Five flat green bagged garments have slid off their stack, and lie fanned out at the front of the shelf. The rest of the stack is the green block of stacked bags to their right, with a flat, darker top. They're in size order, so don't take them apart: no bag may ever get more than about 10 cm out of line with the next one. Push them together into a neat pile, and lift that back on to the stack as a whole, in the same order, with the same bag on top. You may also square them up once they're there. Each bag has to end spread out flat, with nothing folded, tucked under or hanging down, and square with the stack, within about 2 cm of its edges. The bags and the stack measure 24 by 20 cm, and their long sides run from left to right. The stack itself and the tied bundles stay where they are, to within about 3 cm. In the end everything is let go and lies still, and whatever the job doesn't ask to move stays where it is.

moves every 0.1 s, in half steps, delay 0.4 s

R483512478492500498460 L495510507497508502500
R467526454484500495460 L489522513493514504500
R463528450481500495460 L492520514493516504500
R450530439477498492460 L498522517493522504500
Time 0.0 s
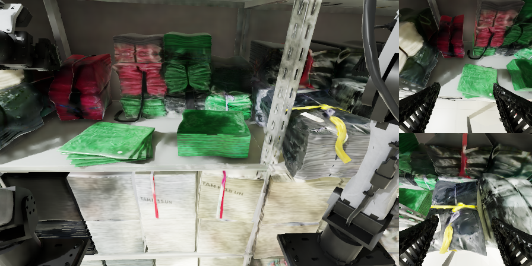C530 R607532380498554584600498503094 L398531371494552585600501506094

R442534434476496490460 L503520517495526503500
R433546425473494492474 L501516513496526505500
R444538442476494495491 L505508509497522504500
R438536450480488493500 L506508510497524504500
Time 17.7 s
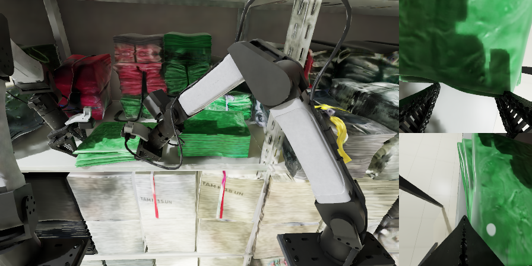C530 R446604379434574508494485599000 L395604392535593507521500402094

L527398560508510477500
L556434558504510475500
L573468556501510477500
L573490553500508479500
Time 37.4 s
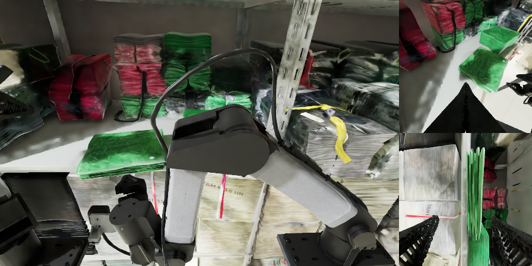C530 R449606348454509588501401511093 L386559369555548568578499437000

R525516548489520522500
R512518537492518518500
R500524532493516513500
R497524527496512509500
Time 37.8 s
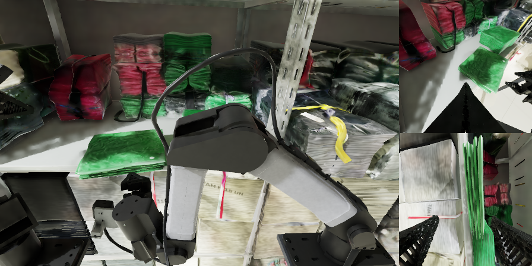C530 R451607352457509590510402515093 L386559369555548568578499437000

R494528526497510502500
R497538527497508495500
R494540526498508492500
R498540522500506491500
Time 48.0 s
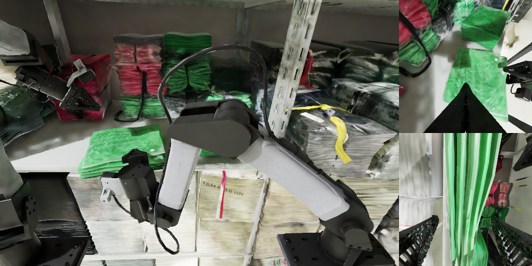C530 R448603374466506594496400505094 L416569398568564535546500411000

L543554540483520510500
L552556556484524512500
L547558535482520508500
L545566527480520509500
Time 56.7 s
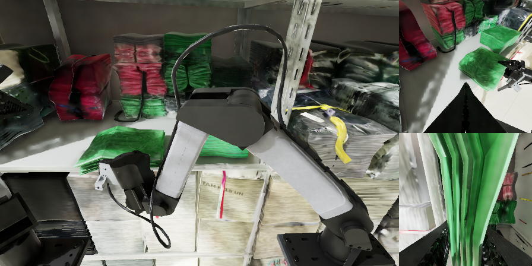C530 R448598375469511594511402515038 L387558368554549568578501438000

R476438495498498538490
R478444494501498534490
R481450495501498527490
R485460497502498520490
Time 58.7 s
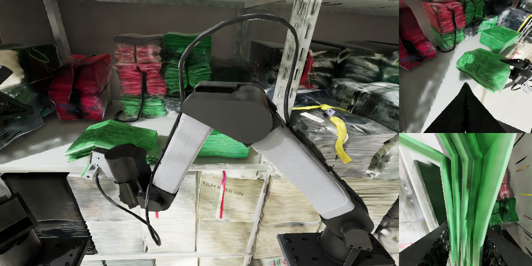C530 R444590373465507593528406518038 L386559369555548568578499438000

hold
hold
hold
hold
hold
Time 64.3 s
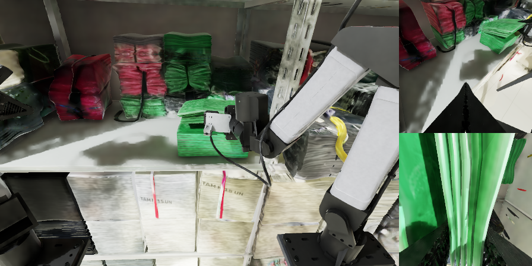C530 R521572400487516598499401516038 L386559369555548568578499438000

R499514498497500495490
R499512498
R501510497
R501510497
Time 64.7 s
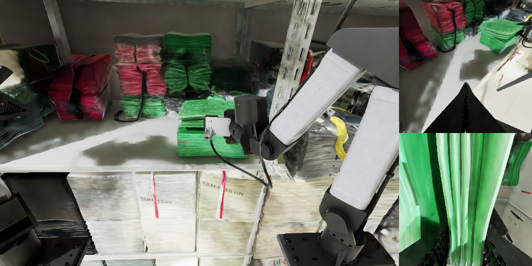C530 R521575399486518597497402518038 L386559369555548568578499438000

R501508497
R501508497
R501508497
R501508497
R501508497
R501506497
R501506497
R501506497
R501506497
R502506499
R502506499
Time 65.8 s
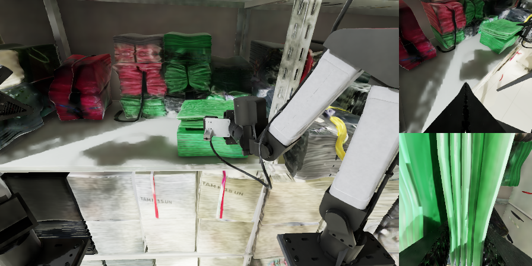C530 R521576399486519597497402518037 L386559369555548568578499438000

R502506499
R502506499
R502506499
R502506499
R502506499
R502506499
R502498499497500499529
R502490499497500499529
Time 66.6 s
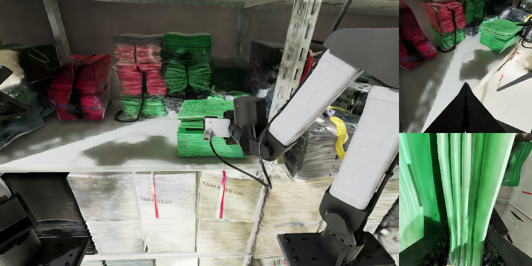C530 R520576399486519597496402518037 L386559369555548568578499438000

R503488477497500499526
R507494459
R511498441
R518494437499506503500
R525490438500510504500
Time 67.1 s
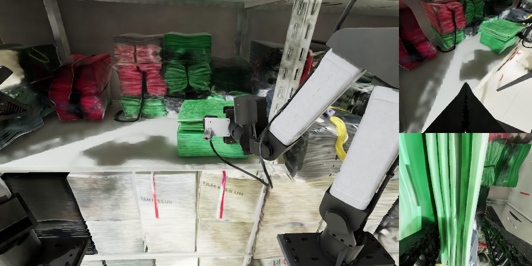C530 R520575399485518597495402518064 L386559369555548568578499438000

R529486438499512507500
R532472434501516511500
R533450440507520517500
R534446446508522518500
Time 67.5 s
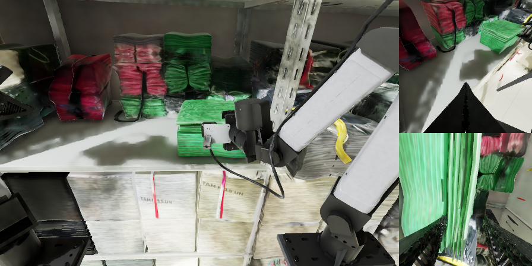C530 R518576389480521596490402519065 L386559369555548568578499438000

R538460474505524518500
R539470480504524516500
R539472483503524514500
R531466478505520518500
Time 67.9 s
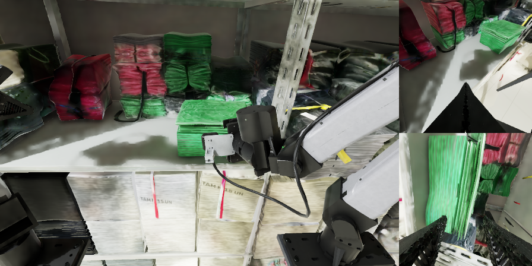C530 R517575376476523594486403520065 L386559369555548568578499438000

R530460483506520519500
R531464490505520520500
R528466493505520520500
R527462494506520522500
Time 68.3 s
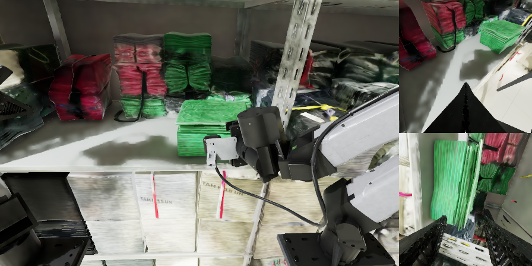C530 R519573370478524595484403521065 L386559369555548568578499438000

R522460494507520521500
R522458494508520523500
R521456500507518524500
R520454507508518526500
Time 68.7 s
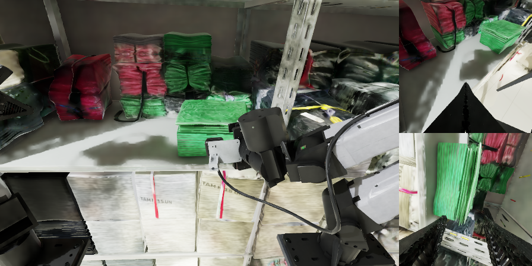C530 R520573366479524595483404521065 L386559369555548568578499438000

R518454511508518526500
R516454512508518526500
R513454511509518527500
R513454511509516527500
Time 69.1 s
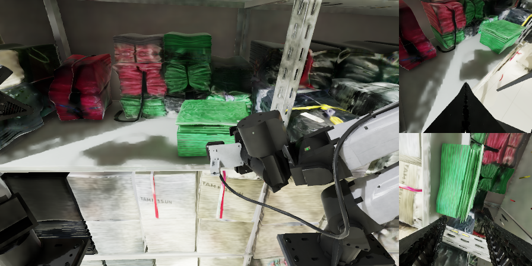C530 R521573363480525595482404521065 L386559369555548568578499438000

R509456511508514526500
R505462509506510519500
R501474506503506514500
R499488503502504508500
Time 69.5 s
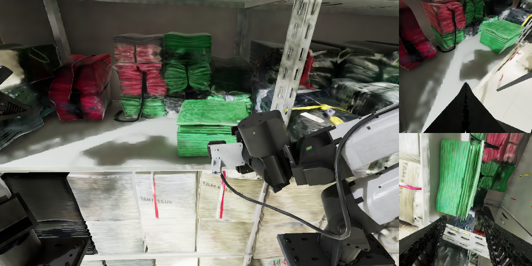C530 R522573364482524595484404521065 L386559369555548568578499438000

R499496503
hold
R496498500
hold
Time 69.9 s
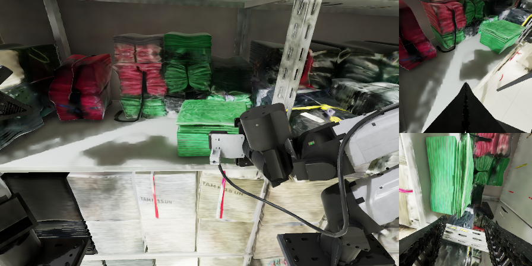C530 R523568364485520597493402519065 L386559369555548568578499438000

hold
hold
hold
hold
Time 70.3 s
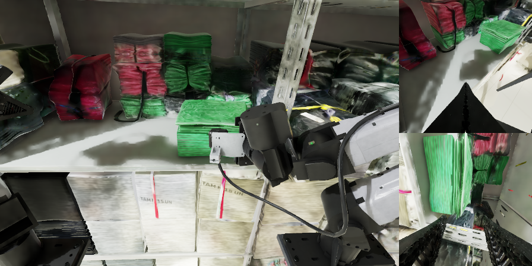C530 R523567364485519597495402519065 L386559369555548568578499438000

hold
hold
L500500500500500500540
L500500500500500500540
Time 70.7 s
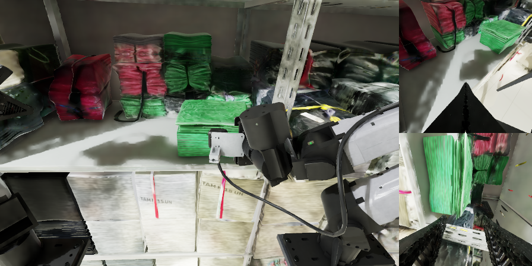C530 R523567365485519597495402519065 L386559369555548568578499438000

L500500500500500500540
L500500500500500500540
L500500500500500500540
L500500500500500500528
L500500500500500500512
hold
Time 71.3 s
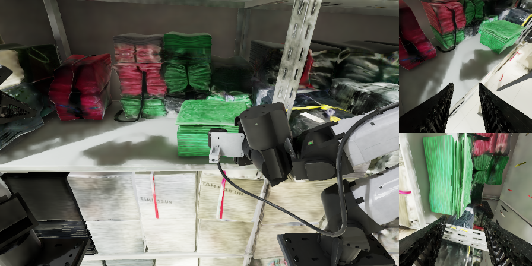C530 R522567365485519597495402519065 L386559369555548568578499438056

hold
hold
hold
hold
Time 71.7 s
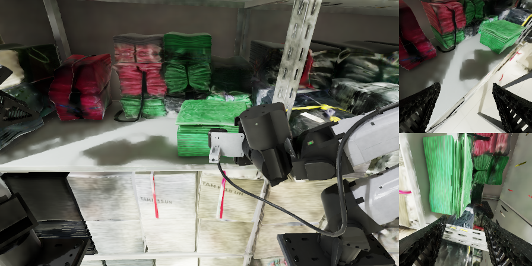C530 R522567365485519597495402519065 L386559369555548568578499438093

hold
hold
hold
hold
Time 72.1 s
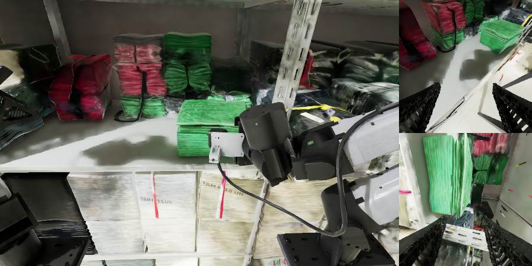C530 R522567365485519597495402519065 L386559369555548568578499438093

hold
hold
hold
hold
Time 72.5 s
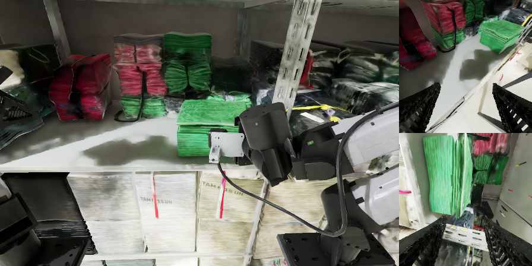C530 R522567365485519597495402519065 L386559369555548568578499438093

hold
hold
hold
hold
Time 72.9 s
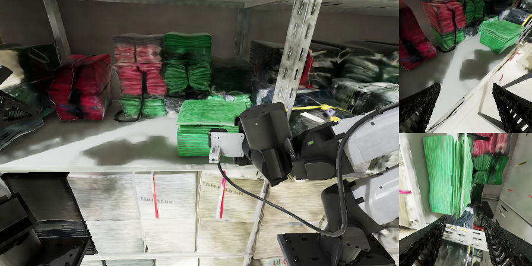C530 R522567365485519597495402519065 L386559369555548568578499438093

done
